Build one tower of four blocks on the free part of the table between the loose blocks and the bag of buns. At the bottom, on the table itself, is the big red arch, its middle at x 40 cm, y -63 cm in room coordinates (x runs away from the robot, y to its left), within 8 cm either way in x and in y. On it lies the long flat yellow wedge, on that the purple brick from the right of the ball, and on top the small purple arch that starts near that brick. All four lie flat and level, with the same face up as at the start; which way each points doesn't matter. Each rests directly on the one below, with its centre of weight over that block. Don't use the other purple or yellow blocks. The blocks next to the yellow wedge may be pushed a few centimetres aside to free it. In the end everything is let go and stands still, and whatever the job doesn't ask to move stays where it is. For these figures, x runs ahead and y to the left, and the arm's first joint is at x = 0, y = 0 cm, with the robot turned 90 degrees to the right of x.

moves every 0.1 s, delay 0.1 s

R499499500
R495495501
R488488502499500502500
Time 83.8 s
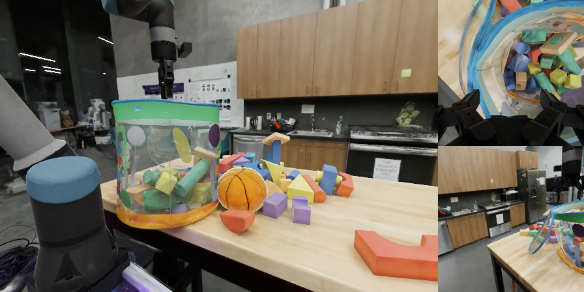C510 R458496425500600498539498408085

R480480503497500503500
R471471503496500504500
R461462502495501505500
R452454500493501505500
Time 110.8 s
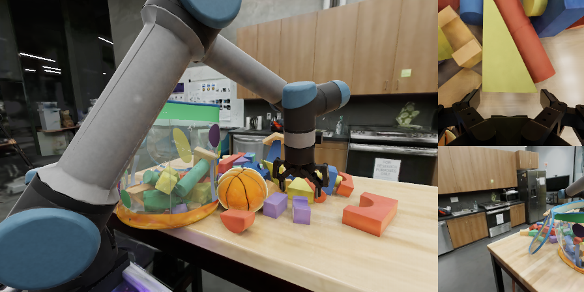C510 R557566395514597520584500446084

hold
hold
hold
R500498500
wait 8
R504499508
R512499521
R515500527
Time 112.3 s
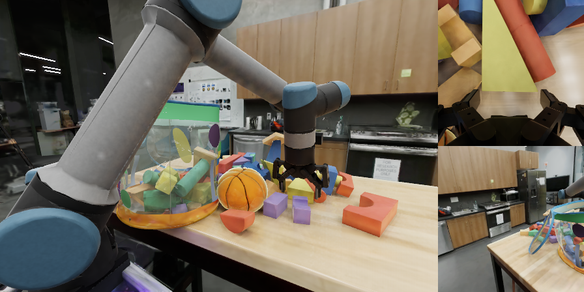C510 R557566395513597520584500446084

R514501524
R510502518
R506502511
R503502506
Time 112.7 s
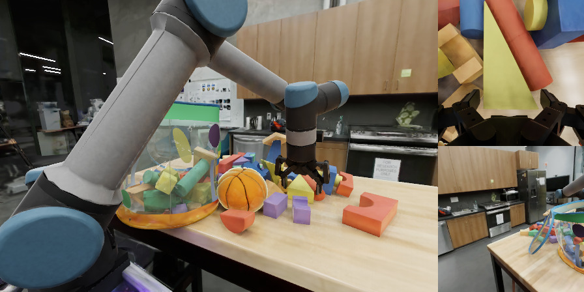C510 R560565400514597520584500446084

R502502504
R501502502
R500502501
hold
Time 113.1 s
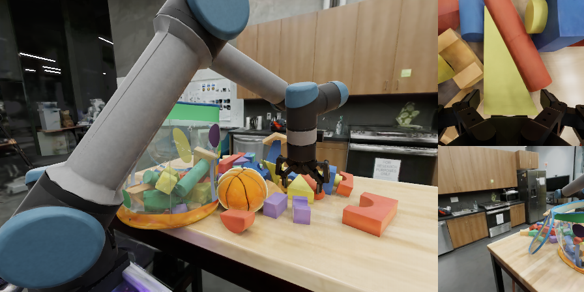C510 R561565402513597520584500446084

hold
hold
hold
R500500499500501500460
R500500499500501500460
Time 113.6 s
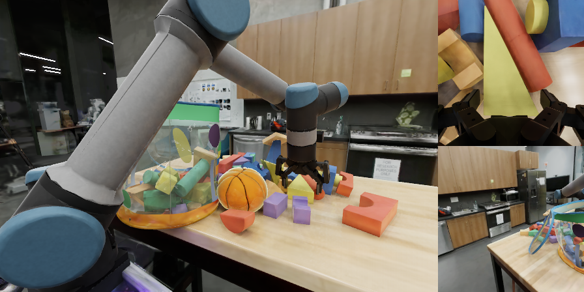C510 R561566402513597520584500446084

R499499499500501501460
hold
R499499499500500500460
R500499499500500500460
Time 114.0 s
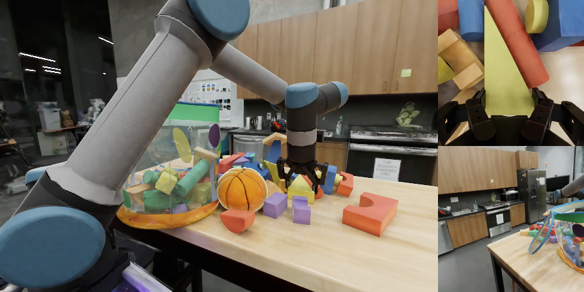C510 R560566402513597520584500445060

R500499500500500500460
R500498500500500500460
R500497500
R500496500
R500488500
R500479500
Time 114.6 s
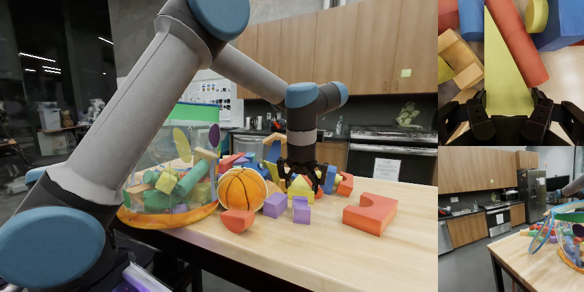C510 R560566402513597520584500445060

R501465500
R501453500
R507444493
R511439486
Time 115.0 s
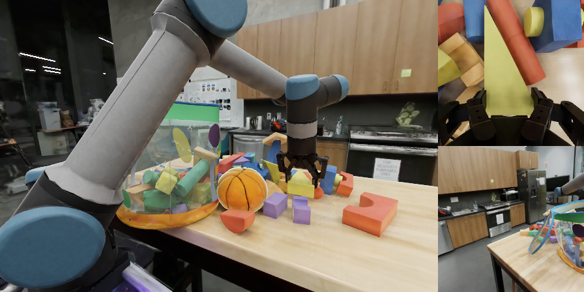C510 R560559401513597520584500445059

R517440478
R520441472
R519450473
R517458476
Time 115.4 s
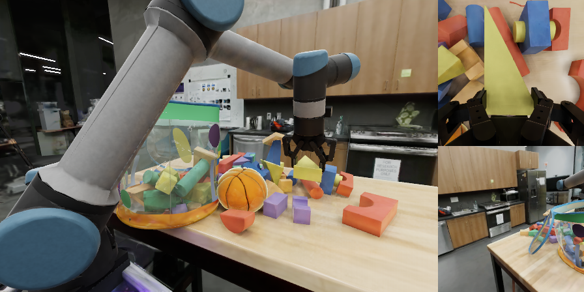C510 R563546397513597520583500445059

R512471483
R508482489
R505490494
R503495497
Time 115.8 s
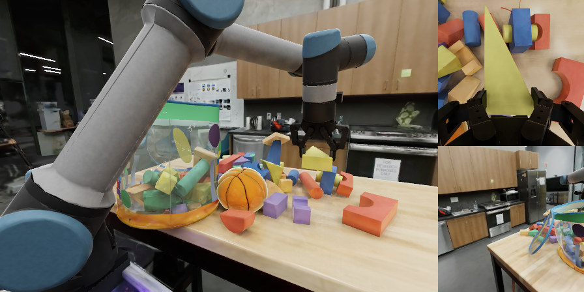C510 R566538392513597520583500445059

R502498499
R501500501
R500501501
R499501502
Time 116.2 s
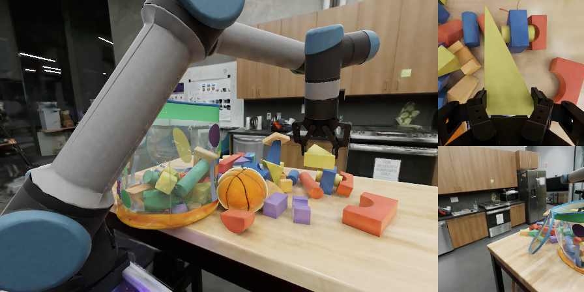C510 R567537391513597520584500445059

R499501501
R499501501
R499501501
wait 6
R515508482500504500490
R547529440500512500490
R574551394500520500490
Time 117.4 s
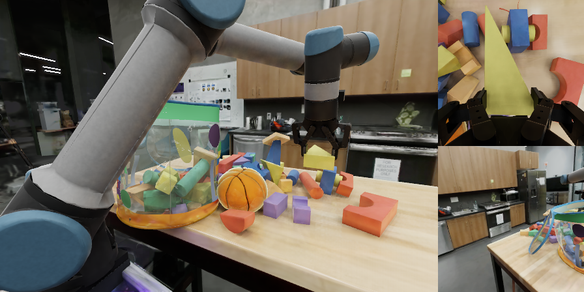C510 R568538391513597520583500444059

R568547402500518499490
R552536422500514499490
R542533429500512499490
R528522452500508499490
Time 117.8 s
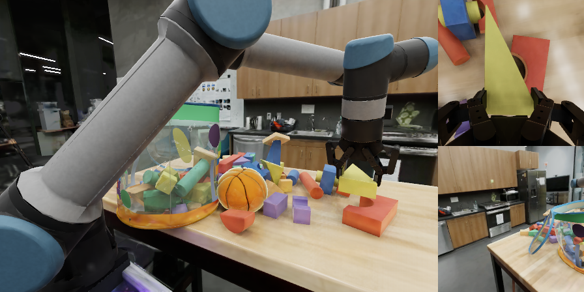C510 R582548369516597518574500433059

R520515467501505499490
R512509480
R508504490
R505501495
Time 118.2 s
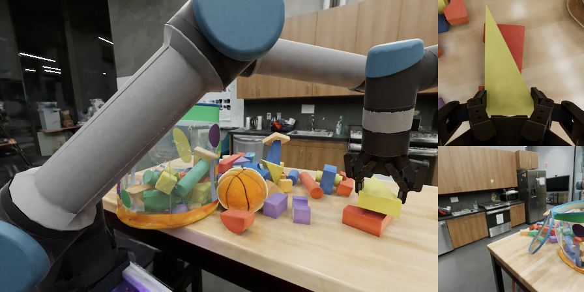C510 R587553360517597517571500429059

R504500498
R503500499
R502500500
hold
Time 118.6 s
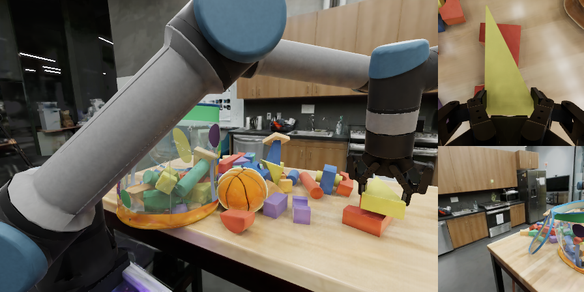C510 R588553359517597518570500429059

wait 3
R499503500
R500510500
R500514500
R499513500
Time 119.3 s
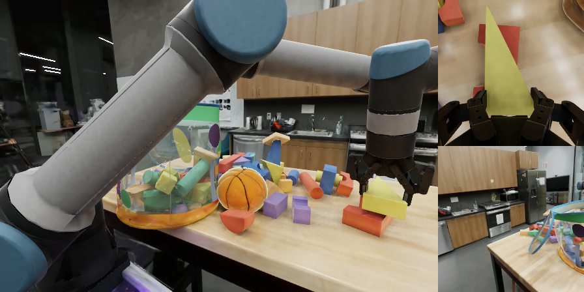C510 R589553359518597518571500429058

R498511500
R497508499
R497506499
R497504499
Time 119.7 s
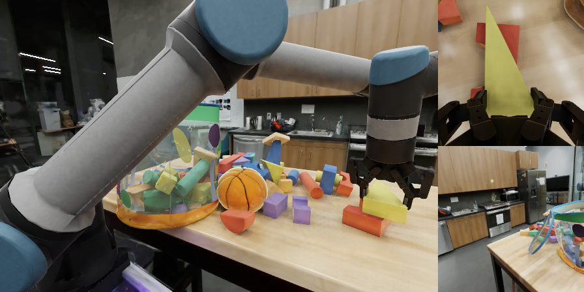C510 R589555359518597518571500429058

R497503499
R498502500
R498502500
R499501500
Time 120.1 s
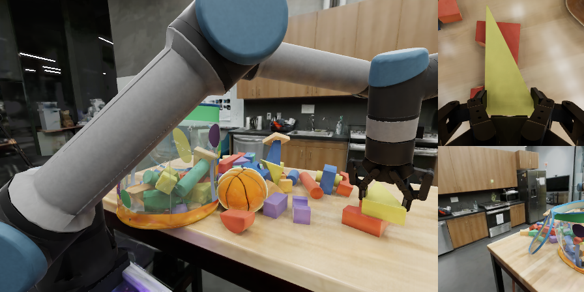C510 R588556359518597518571500429058

hold
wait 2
R500500500500500500527
R500500500500500500527
R500500500500500500527
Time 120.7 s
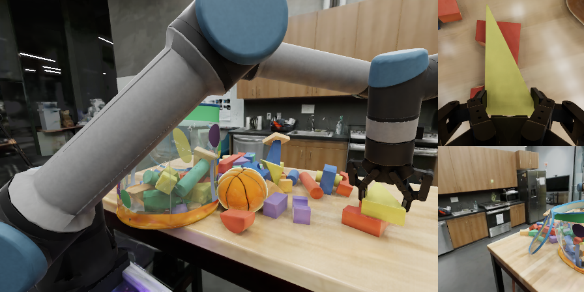C510 R588556359518597518571500429058

R500501500500500500527
R500491500500500500520
R500482500
R495470503
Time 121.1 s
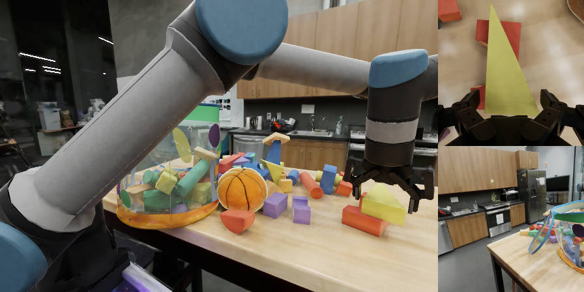C510 R588557359517597518571500429085

R490459505
R487457507
R485459508
R489469507
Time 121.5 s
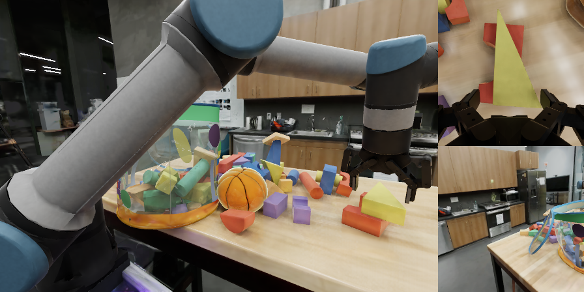C510 R586550360517597518571501429085

R492479505
R496486503
R498490502
R499492501
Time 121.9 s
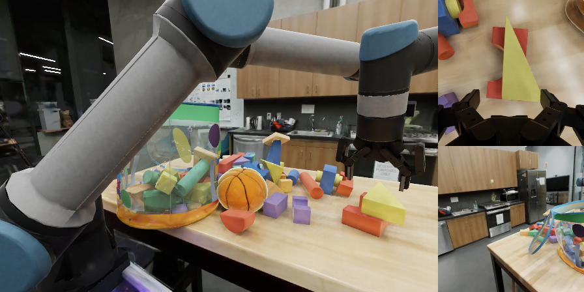C510 R584545361517597518571500429085

R499493501
R500494500
R500496500
R500498500
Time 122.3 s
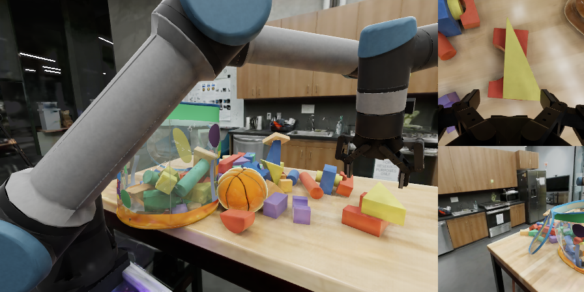C510 R583544361517597518571500429085

hold
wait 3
R500501501500499500500
R497502503499496500500
R493504507498490500500
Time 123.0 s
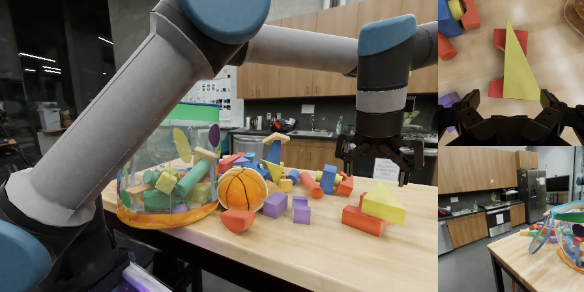C510 R583543361518597518571500429085

R487505511497484500500
R480507515495477500500
R474508519494471500500
R468510522493465500500
